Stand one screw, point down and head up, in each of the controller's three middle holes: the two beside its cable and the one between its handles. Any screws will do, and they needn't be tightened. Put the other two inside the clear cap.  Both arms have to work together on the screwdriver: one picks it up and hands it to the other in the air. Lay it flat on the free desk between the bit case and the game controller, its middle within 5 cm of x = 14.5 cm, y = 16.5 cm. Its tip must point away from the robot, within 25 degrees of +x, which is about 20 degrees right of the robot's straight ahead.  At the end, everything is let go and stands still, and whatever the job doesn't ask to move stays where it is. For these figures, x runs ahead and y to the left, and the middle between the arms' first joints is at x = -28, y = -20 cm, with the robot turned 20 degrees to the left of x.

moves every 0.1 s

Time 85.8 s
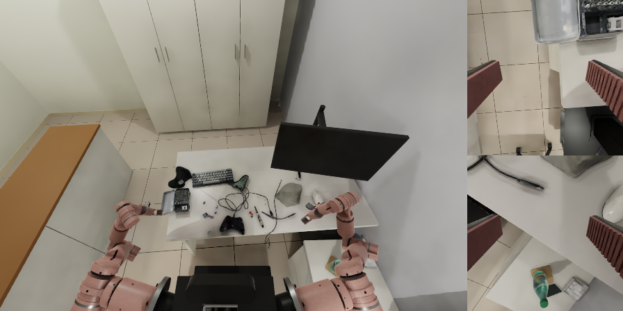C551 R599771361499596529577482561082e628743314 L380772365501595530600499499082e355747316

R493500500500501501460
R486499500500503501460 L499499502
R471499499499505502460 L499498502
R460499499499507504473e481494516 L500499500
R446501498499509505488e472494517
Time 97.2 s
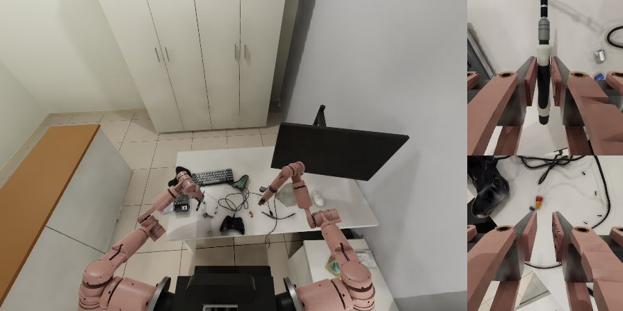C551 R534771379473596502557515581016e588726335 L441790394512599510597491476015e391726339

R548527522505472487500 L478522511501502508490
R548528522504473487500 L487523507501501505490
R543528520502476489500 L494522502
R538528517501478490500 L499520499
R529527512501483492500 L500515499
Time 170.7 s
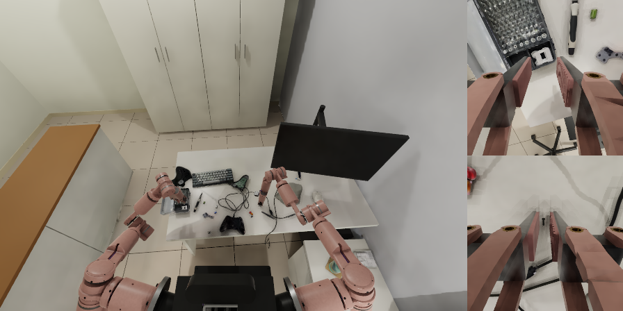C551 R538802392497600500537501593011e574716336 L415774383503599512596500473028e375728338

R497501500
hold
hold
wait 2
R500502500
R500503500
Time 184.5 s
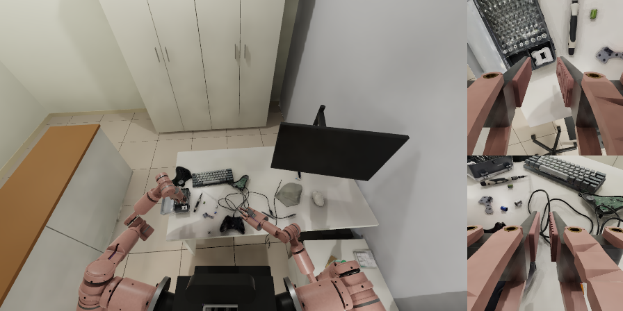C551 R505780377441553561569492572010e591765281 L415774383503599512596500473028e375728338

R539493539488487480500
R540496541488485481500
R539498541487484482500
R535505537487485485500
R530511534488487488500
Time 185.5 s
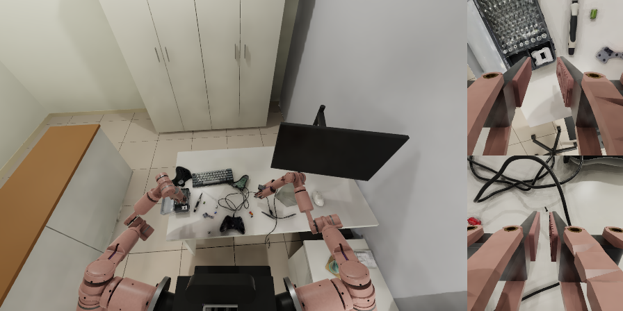C551 R530794403455588515532500595010e591733331 L415774383503599512596500473028e375728338

R496514501
R495510502
R493507502
R495504502
R496503501
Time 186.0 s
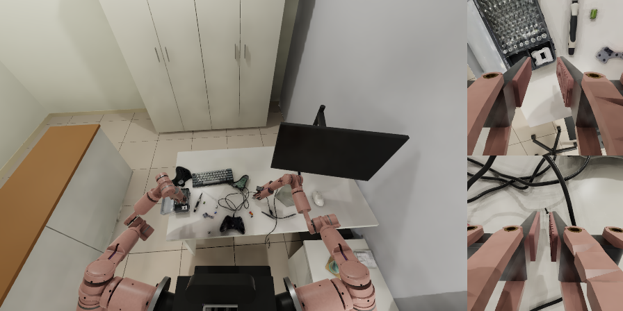C551 R528799404455588515532500595010e588732331 L415774383503599512596500473028e375728338

R498502500
hold
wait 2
R498502502
R495503503
R493505504
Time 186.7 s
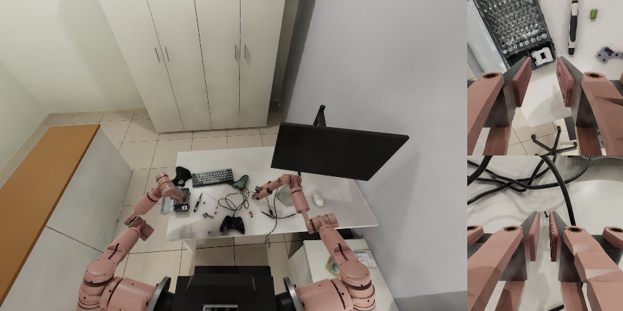C551 R526801404455588515532500595010e587731332 L415774383503599512596500473028e375728338

R491506505
R493504503
R495502501
R498502501
hold
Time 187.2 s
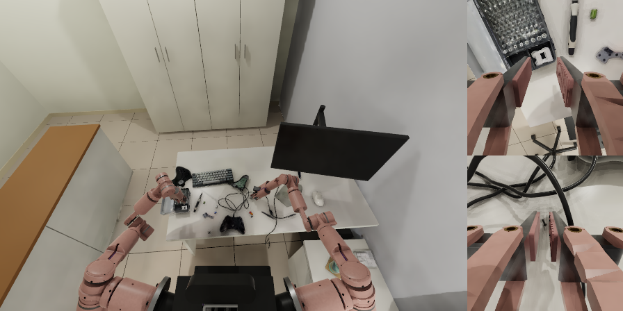C551 R524803406455588515532500595010e584729333 L415774383503599512596500473028e375728338

hold
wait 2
R499501500
R499502500
R498502500
hold
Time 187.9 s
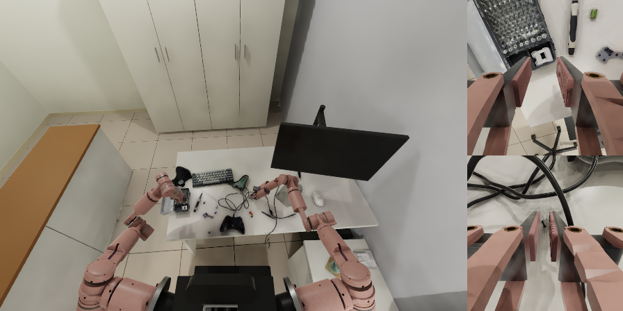C551 R523803406455588515532500595010e583729333 L415774383503599512596500473028e375728338

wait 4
R501501500
R501501500499500500500
hold
hold
hold
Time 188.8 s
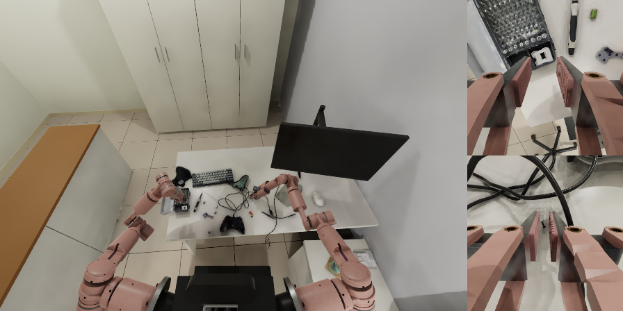C551 R523803406455588514532501595010e583728333 L415774383503599512596500473028e375728338

hold
hold
R500500500500500500495
R500500500500500500495
R500500500500500500495
hold
hold
hold
R500501500500500500509
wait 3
R501499499
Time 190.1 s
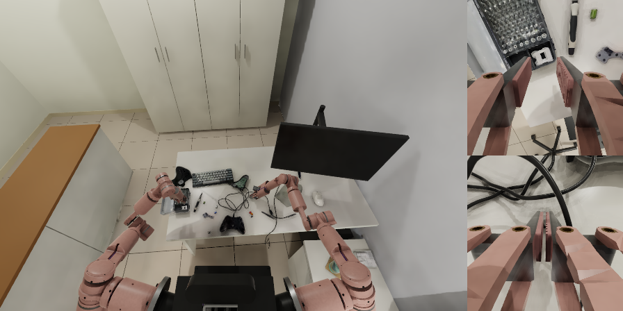C551 R523803406455588514532501595003e583729333 L415774383503599512596500473028e375728338

R501498499
R504498496
R508498493
R513500490
R515501487
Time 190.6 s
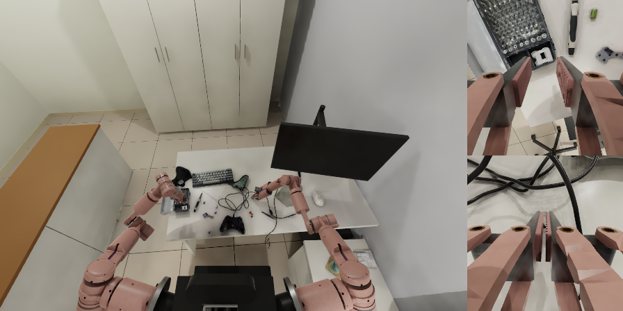C551 R527801403455588515531500595003e588733330 L415774383503599512596500473028e375728338

R517501486
R517501486
R517502486
R517502486
R514502489
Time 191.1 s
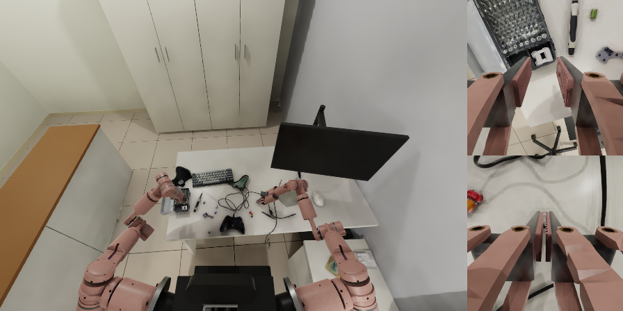C551 R535802395455588515531500595003e597741325 L415774383503599512596500473028e375728338

R511502491
R508503493
R506503495
R505502497
R504502498
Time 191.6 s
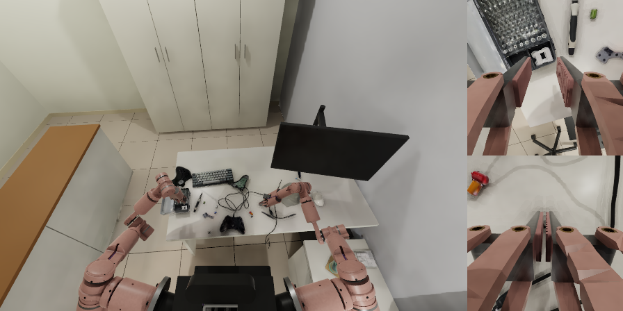C551 R538803392455588515531500595003e601743322 L415774383503599512596500473028e375728338

R502501499
hold
hold
hold
R500500500500500500514
R500500500500500500510
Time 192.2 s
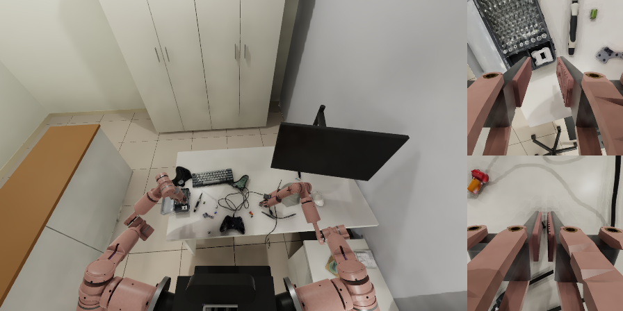C551 R538803392455588515531500595006e601744322 L415774383503599512596500473028e375728338

R500500500500500500506
hold
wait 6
R500496500
R500492500
R500489500498503500500
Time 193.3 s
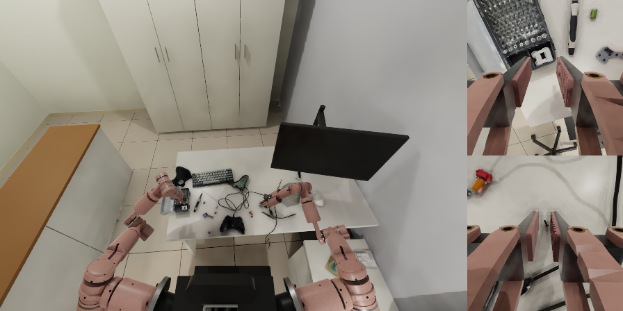C551 R539802391455588514532502595013e601743322 L415774383503599512596500473028e375728338

R500487501497505500500
R500490501494512500500
R501496501490519499500
R500499500486528498500
R501499500483536498500
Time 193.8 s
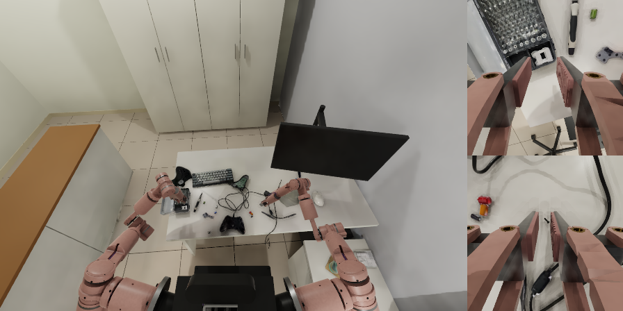C551 R540799391462592512566517573013e596741325 L415774383503599512596500473028e375728338

R500499501482540498500
R500499501482543497500
R499499500484545497500
R499499500485545497500
R500499500486545496500
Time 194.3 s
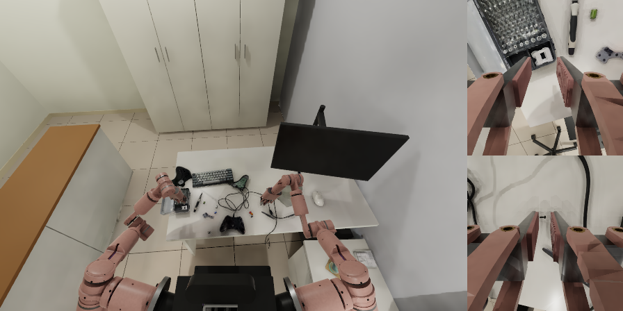C551 R541799391477597508597523490013e583737328 L415774383503599512596500473028e375728338

R500498500487546495500
R500499500489546495500
R500499500491546495500
R499499499493545494500
R499499500494544494500
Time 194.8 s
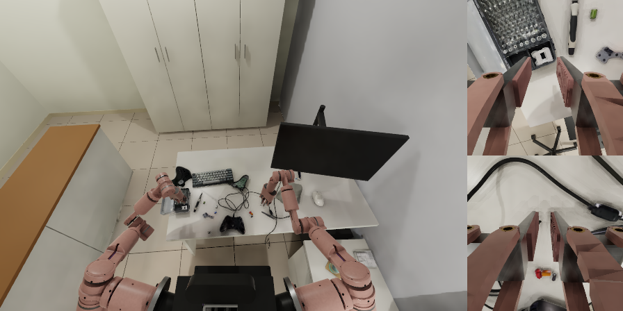C551 R543799391493600502552506415013e570729330 L415774383503599512596500473028e375728338

R499500500495537495500
R499502500497530496500
R499503500499521497500
R499504499499513498500
R498505500499506499500
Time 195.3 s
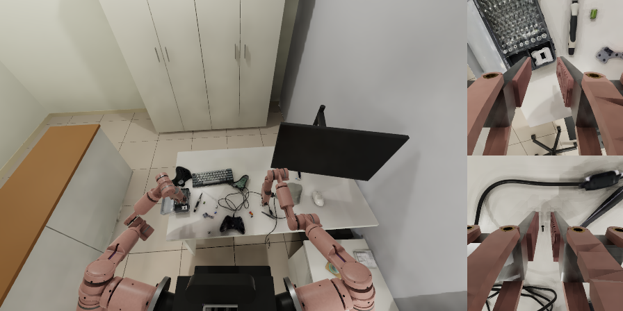C551 R543801391500600500511500401013e565723331 L415774383503599512596500473028e375728338

R497506501
R498505500
R498503500
R499502500
hold
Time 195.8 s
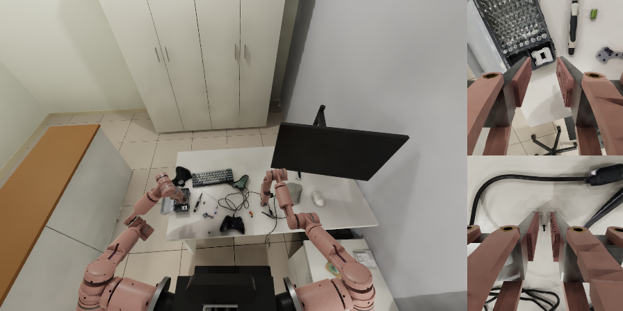C551 R542803392500600499510499401013e564721332 L415774383503599512596500473028e375728338

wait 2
R500501500
R499503500
R499504500
R499504500
R500502500
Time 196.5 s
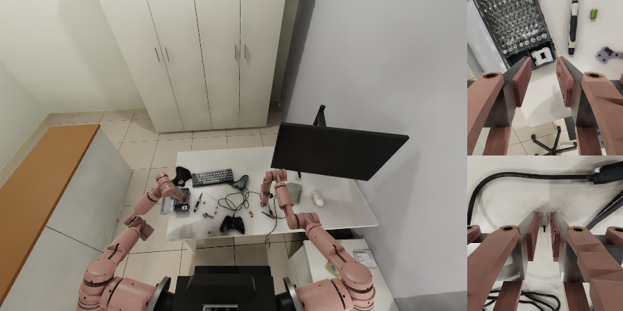C551 R542804392500600499510499401013e564721332 L415774383503599512596500473028e375728338

hold
hold
hold
hold
R500501500
R500501500
R499501499
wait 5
R501501499
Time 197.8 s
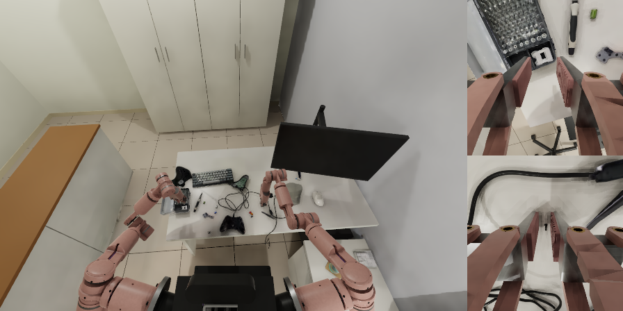C551 R541804392500600500510500401013e564721332 L415774383503599512596500473028e375728338

R501501498
R501502498
R501502498
R501501498
hold
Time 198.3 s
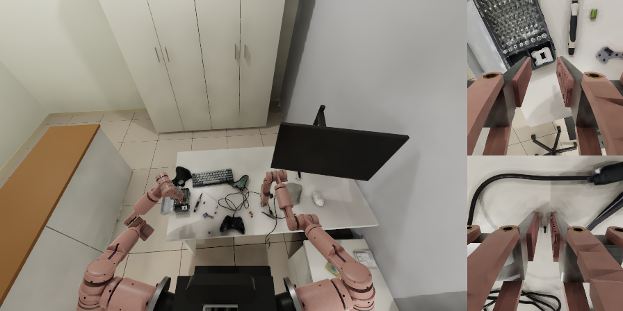C551 R542804392500600501510501400013e564723331 L415774383503599512596500473028e375728338

hold
hold
hold
R500500500500500500495
R500500500500500500495
R500500500500500500495
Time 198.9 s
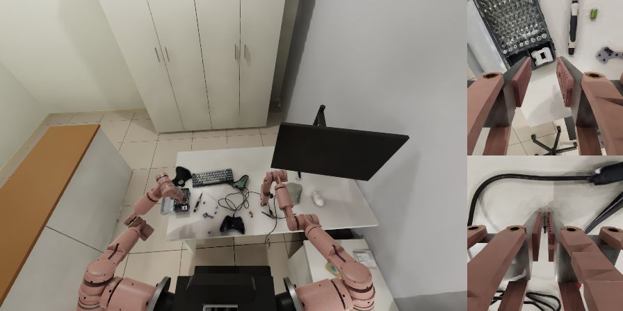C551 R542804392500600501510501400006e564723331 L415774383503599512596500473028e375728338

R500500500500500500495
R500500500500500500495
hold
hold
hold
R500500500500500500509
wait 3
R500497500
R500494500
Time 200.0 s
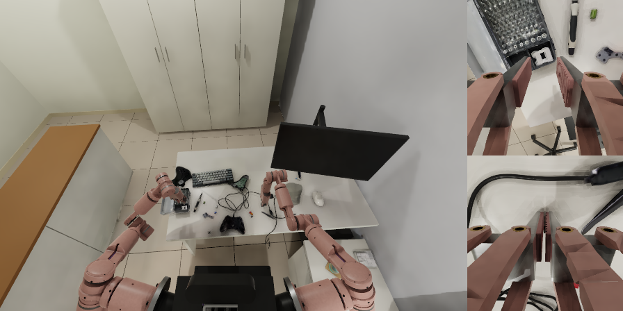C551 R542804391500600500510500400002e564723331 L415774383503599512596500473028e375728338

R500491500
R500489501
R500490501
R500492500
R500496500
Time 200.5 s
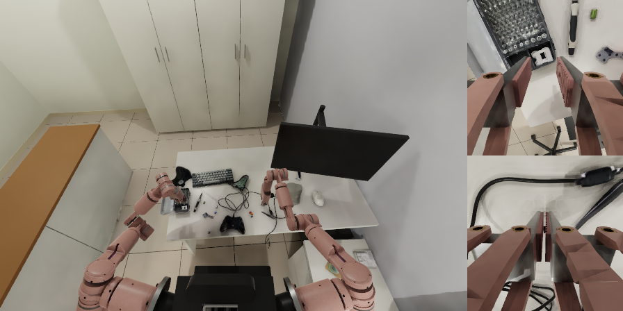C551 R542800390501600499509499400002e564723331 L415774383503599512596500473028e375728338

hold
hold
hold
R499497500501495500500
R499493500502490501500
R498486499505482502500
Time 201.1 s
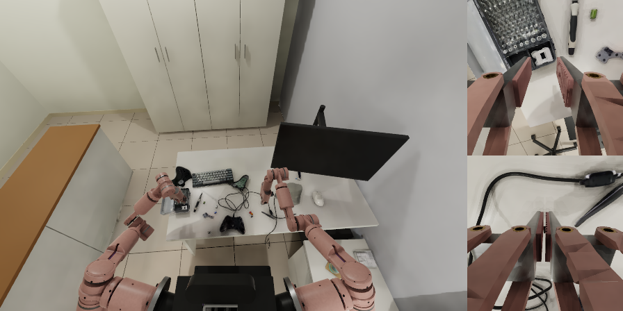C551 R541796391499600503522503403002e565725330 L415774383503599512596500473028e375728338

R497481497507475503500
R494477495510480503500
R493473494512486504500
R491476492512492505500
R490479491512498506500
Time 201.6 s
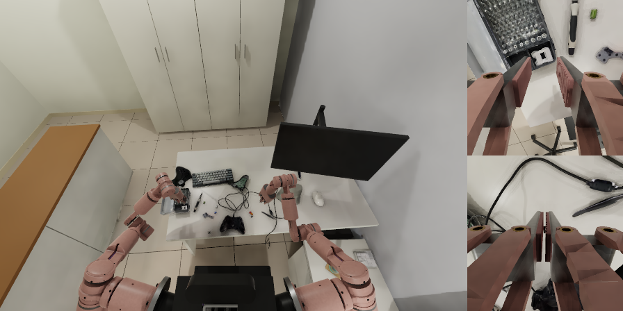C551 R537783388489597522547524415002e569738322 L415774383503599512596500473028e375728338

R488485489511500507500
R487491488511500507500
R486497487511500506500
R486500487511500506500
R486501486511500507500
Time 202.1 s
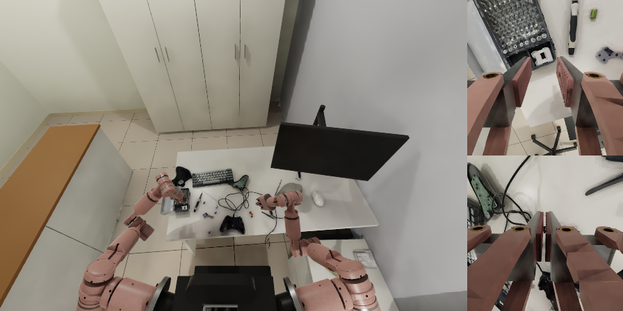C551 R530779382478588542543547423002e571752308 L415774383503599512596500473028e375728338

R486501486511500507500
R486501486511500506500
R486501486511500506500
R486501486511500507500
R487502486510500507500
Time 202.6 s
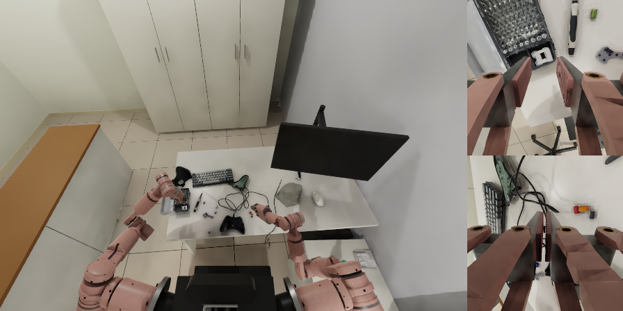C551 R522779376467573560535568436002e575762288 L415774383503599512596500473028e375728338

R487502485510500506500
R487502486511500506500
R487502485511500506500
R487502485510500506500
R486502485510500506500e520502464
